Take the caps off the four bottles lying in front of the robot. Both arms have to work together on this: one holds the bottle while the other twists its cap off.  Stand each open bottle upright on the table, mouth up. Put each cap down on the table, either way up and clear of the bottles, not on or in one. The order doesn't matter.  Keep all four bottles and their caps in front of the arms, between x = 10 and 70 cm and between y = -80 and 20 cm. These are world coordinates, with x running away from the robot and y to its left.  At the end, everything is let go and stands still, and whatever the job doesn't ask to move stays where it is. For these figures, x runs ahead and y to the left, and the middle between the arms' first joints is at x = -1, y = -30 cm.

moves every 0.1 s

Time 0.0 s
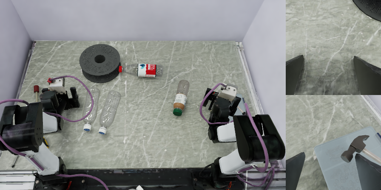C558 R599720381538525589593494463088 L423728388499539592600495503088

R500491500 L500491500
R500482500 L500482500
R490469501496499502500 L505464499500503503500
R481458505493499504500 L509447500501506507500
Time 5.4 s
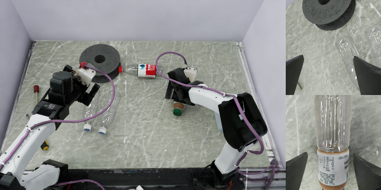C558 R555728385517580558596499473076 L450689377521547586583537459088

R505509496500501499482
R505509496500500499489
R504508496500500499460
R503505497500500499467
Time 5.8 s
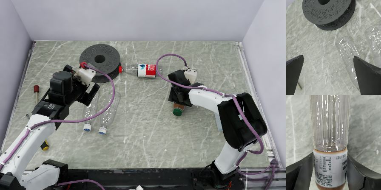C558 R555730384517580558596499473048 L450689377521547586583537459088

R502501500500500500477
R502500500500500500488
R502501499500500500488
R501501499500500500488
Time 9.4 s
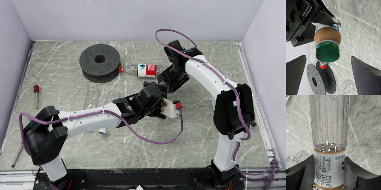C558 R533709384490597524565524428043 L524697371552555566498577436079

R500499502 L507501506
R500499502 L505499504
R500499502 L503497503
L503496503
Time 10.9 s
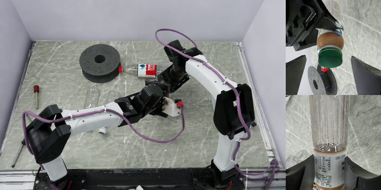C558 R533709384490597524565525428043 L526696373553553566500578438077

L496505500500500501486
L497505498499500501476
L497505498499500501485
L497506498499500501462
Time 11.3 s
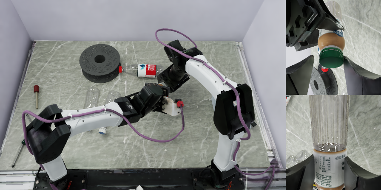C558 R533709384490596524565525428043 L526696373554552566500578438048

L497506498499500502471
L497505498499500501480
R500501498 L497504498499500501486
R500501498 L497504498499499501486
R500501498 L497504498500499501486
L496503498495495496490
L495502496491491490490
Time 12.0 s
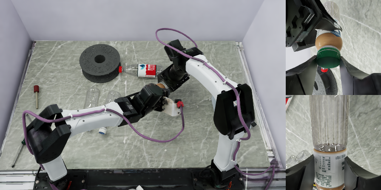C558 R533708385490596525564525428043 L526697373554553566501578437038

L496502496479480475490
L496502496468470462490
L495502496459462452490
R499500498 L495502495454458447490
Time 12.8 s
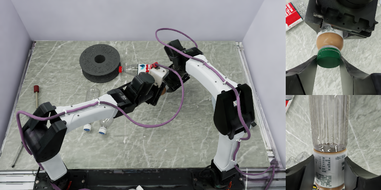C558 R534709385491596526565525428043 L525696375554550568580495440038

R498500498 L495500487472478473490
R499501498 L495500486476481477490
L494499485478483478490
L494498484479484479490
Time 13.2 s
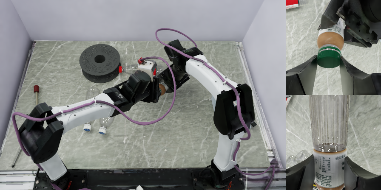C558 R533709384490596524565525428043 L524696374552551568585465461038

L494497483480485479490
L494496483480486479490
L494495482480486479490
L492493484481485479490
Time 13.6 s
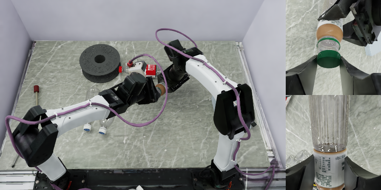C558 R533709384490596524565525428043 L522695370553553566581444481038

L493492488486489485490
L495493492491493490490
L497495495495496495490
L497498495497498498490
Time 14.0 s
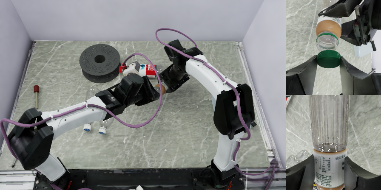C558 R533708384490596524565525428043 L522694369553553566575435491038

L496499495
L496499495
L496499496
L498498497
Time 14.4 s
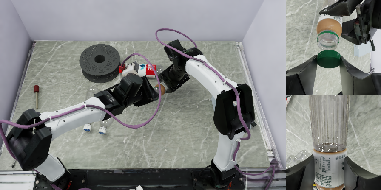C558 R533709384490596524565525428043 L521693368553553566575434493038

L499499498
hold
hold
hold
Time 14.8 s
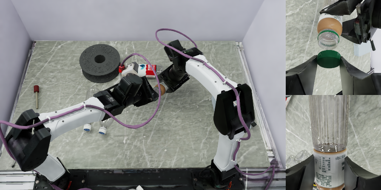C558 R533709384490596524565525428043 L521693368553554566575434494038

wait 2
R502499503500502502490 L499502501500501503490
R503498505500504505490 L498503501499502506490
R508495513500509510490 L496508502498506512490
R512491520499514515490 L495511503497509517490
R514485527499517520490 L495514506497512521490
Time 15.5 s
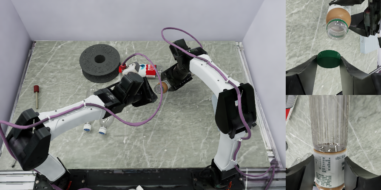C558 R537709388487596525556528422043 L519695368550560562581441492038

R513481530499518523490 L492522506495514525490
R510479532498517525490 L489529504493516527490
R508478534498517525490 L487531502492517527490
R507479538497516526490 L486530501492518526490
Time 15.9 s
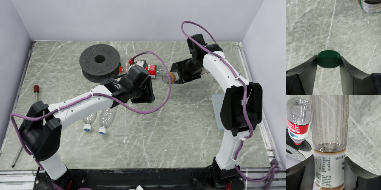C558 R544705396475593527533535412043 L517701369542574553590460484038

R507482541497516526490 L485529500491519526490
R509488541495515527490 L485529500491520525490
R510490540494515527490 L485529501490521524490
R511490541493515528490 L483530500489522523490
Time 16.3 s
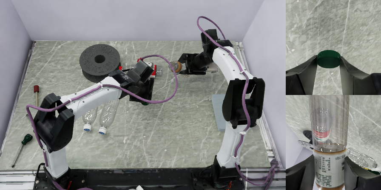C558 R550704407461588529509535407043 L513708370532585541593479471038

R511490542493515528490 L483529500488522523490
R511491541492514528490 L483529499488522522490
R511493540491514528490 L483528498487523521490
R511495539490513528490 L482528497486523520490
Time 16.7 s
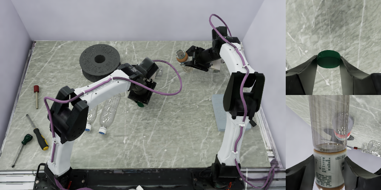C558 R556704420449580531486528405043 L510716372521594528589494455038

R512497537489512529490 L481527497485523519490
R511498533488511528490 L480527497484523518490
R511499528487510527490 L481526496484522517490
R504497516490506521490 L484519495487517513490
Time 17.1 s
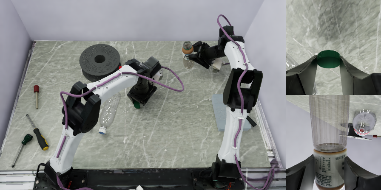C558 R562706431438572532469516406043 L506723373509599514580501440038

R502496512490505520490 L486516494487516511490
R501496509491504519490 L487514494488514510490
R501495509493503517490 L491511496490512508490
R501502505494502514490 L491515495491509506490
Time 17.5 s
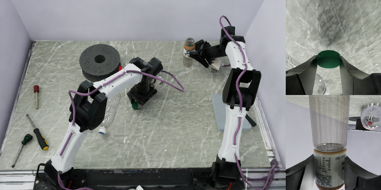C558 R563707435432567532463507407043 L504726373503600506572502431038

R500506501495501511490 L492517493492506505490
R498505500496500510490 L494516495493504504490
R498507501497499509490 L495517496494504503490
R498509500497499509490 L495517496494503503490
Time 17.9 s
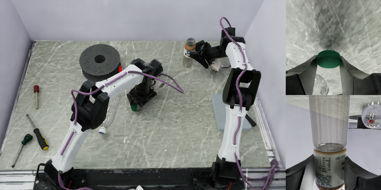C558 R563708435431565531462503408042 L503729372501600504570502428038

R498511500497499508490 L496516497495502503490
R499509500498499508490 L496517497495502502490
R499509500499499507490 L496519497495501502490
R499509499498499507490 L496518497495501502490
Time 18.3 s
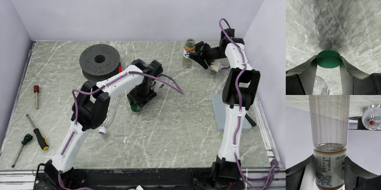C558 R563710436431565531461503408042 L503730372501600504569502428038

R499508498498499507490 L496516496495501502490
R499506498498499507490 L496515495495501502490
R498506498498499507490 L496514495495501502490
R499504498498499507490 L495513495495501502490
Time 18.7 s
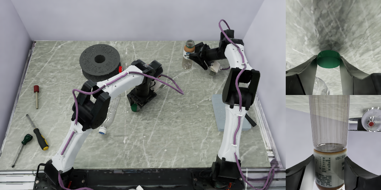C558 R563711436430565531461503408042 L503731373501600503569502428038

R499503499498499507490 L495513495495501502490
R499503498498499506490 L496511495495501502490
R499503499498499505490 L496508496497501502490
R498502499498499503490 L498503497
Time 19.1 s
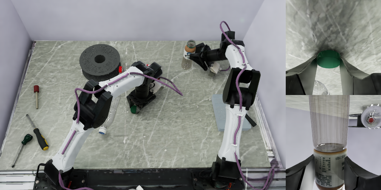C558 R564711435427561530462500408042 L503734372500600500569500427038

R497502499 L499499498
R498502500 L499499498
L499499498
L499499499
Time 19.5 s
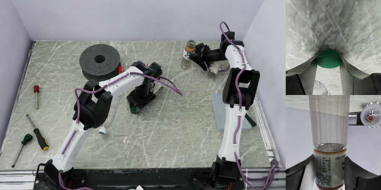C558 R563711436425559530462499407042 L503734372500600500568500427038

hold
R501502499
R501502499
R502502499
R501502499
R501502500
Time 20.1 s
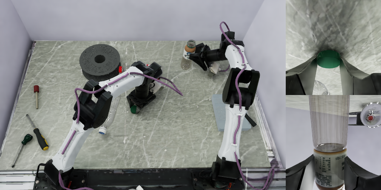C558 R563711436425560529462499407042 L503734372500600500568500427038

R501501500500501498540 L499499499500500500526
R501501500500501498540 L499499499500500500526
R501500500501500499538 L500499499500500500523
R499496500501500501509
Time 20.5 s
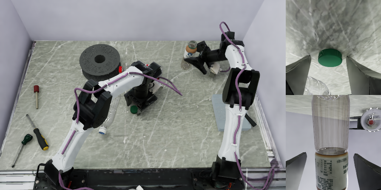C558 R564713436428563529461499408085 L502734372499600500568501427063

R498495500502499502505
R498495499
R498495500
R498494500
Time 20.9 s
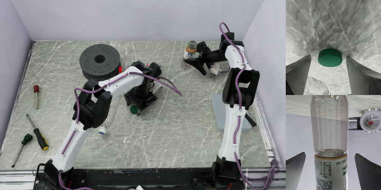C558 R564714435428563529461498408087 L502734372499600500568501427063

R505489498502499502500 L501490500
R511486496502500502500 L502481500
R523481491 L501470502500503496500
R534476486 L502460507502507492500
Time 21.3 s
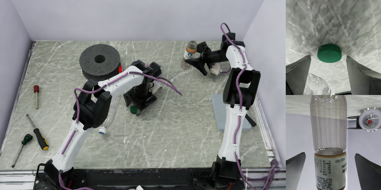C558 R566713434427562528461497408087 L501733371498600498568500426063

R536474485 L503460510504508490500
R535462484509497498500 L500454516506513486505
R529450485516493496500 L497450524509516482505
R513438488522490494500 L495451532510519480510
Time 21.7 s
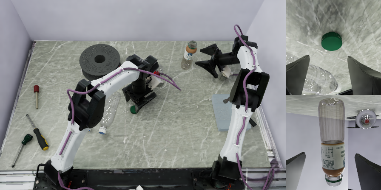C558 R578711430428563529462499408087 L500724373508600499559495419068

R501429492526489492500 L496455536511521479507
R489426491527489491500 L502464540511522479511
R484427490528489490500 L508469544513523478506
R481434483527489489500 L515469549515524477500
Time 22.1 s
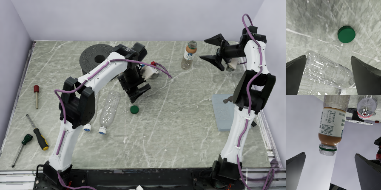C558 R577693428430561537470522407087 L497716382524597502543491410079

R480445477526489488500 L518473552517524477500
R483457471526490487500 L520479553517523478500
R487463469527490486500 L521489552517523479500
R490470466528491485500 L522496551517522480500
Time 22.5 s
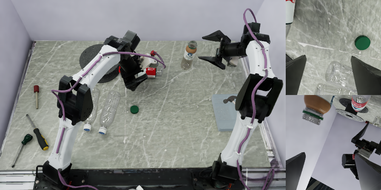C558 R572682417431559542481541411087 L500711395542591507524497403079

R492474467528491484500 L523497550517521480500
R495482478523493486500 L521493540515516483500
R497485483522494486500 L520489538516515483500
R498490486520494487500 L518488534515513485500
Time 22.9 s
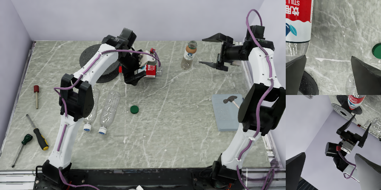C558 R570677408433557548491557418087 L504713403553584509510504401079

R497495483517495487500 L518488535515512485500
R498491487516496489500 L515491532513510487500
R498488490516496489500 L513491529512509488500
R499489493515496490500 L512489526512508489500
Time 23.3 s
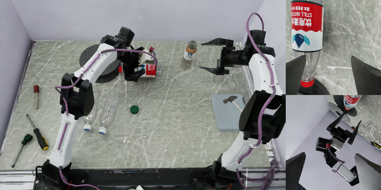C558 R569676402435557550498565424087 L506713409560579510502511401079

R499492494513497491500 L512487525512507489500
R499493494512497491500 L512487525512507489500
R499493495511497491500 L511488524511506489500
R499493497510498492500 L509491521509505491500
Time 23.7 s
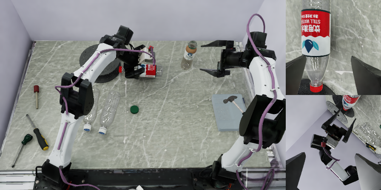C558 R569675399436556552502569428087 L508712412565575511498517401079

R499493498510498492500 L508491520509505491500
R499494497510498492500 L508491520509505491500
R500494499509498493500 L508490518509505492500
R500494500508499494500 L506492515507503493500
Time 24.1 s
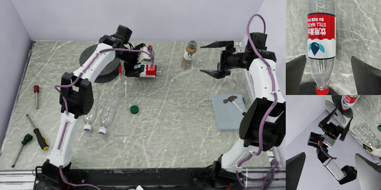C558 R568675398436556553505572430087 L509712414568572513496521402079

R501494502507499494500 L505493513506503494500
R501495503507499495500 L505494511505502495500
R501495503506499495500 L504495510504502495500
R501495503506500495500 L503495509503501496500
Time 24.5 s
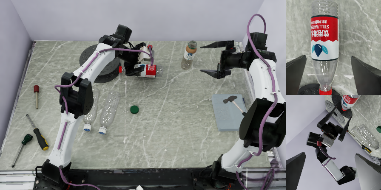C558 R568675398437556554506573432087 L509711416570570513495524403079

R500495503506500496500 L503496508503501496500
R500495502505500497500 L502497506502501497500
R500497501503500498500 L502496505
L502496503
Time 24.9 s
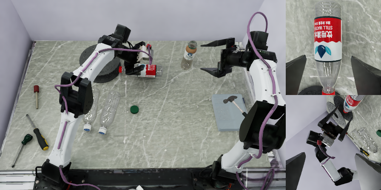C558 R568673398439555557509576436087 L510711417572568514495525403079

R500503501 L502497502
R500503500 L501497501
R500503500 L500497500
R500503500 L500498499
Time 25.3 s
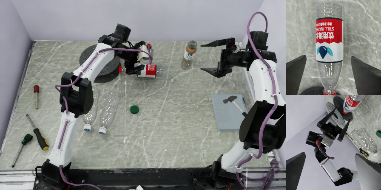C558 R568673398439555557509576436087 L510711418572567514495526404079

R500502500
R500502500
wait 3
R500502500 L498507501
L496514503
L495527507500499501500
L495540509
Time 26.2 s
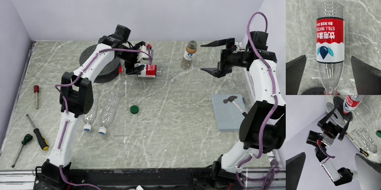C558 R568673398439555557509576436087 L510713419573567515495527404079

L495544511
L496546511
L497539509
L498529506
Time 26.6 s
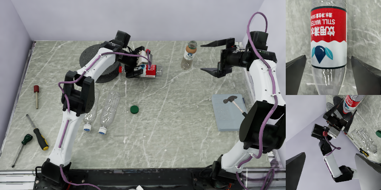C558 R568673398439555557509576436087 L509723421572568515495526404079

L498519504
L497513502
L497513501
L496514499
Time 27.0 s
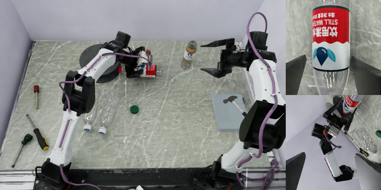C558 R568674398439556557509576435087 L510723422573567516495528404079

L496514499498499501493
L496514499497499501493
L496513499497499501462
L498509499498500501467
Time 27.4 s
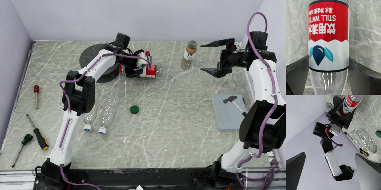C558 R568674398439556557509576435087 L509726422572567515495526404059

L499504499499500500477
L499503499499500501488
L499503499499500501488
L499503499499500501488
L506498496
L514492493
L519487489496494501490
L522482486492489501490
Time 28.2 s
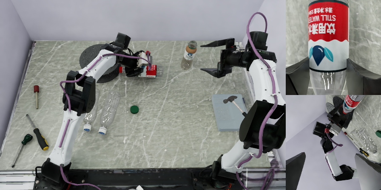C558 R568674398439556556509576435087 L510726422572568515497525403054

L522480483488482501490
L517477481486478501490
R499500499501499500500 L511475480485475500490
R498499498502499499500 L505473480484473500490
